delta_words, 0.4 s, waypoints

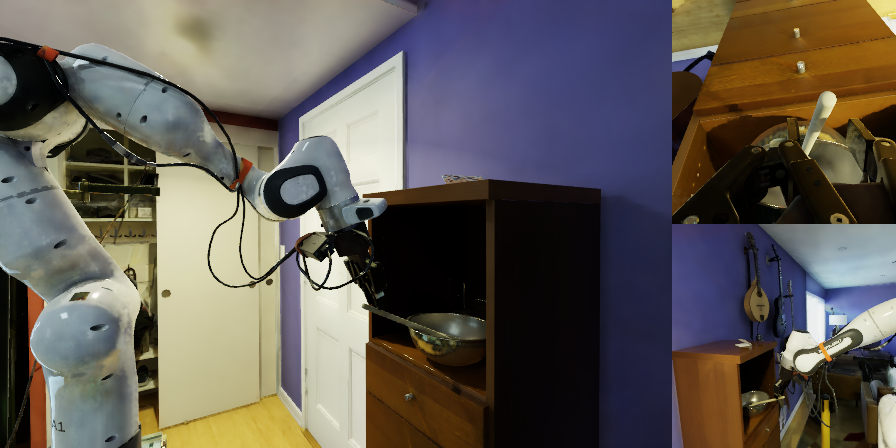R 82 165 670, 37 92 14, -34 0 94, 39. Camera 533, 0 1 100, 100 0 0

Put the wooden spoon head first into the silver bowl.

R left 7 up 14 near 3 tipaway 0 open 23
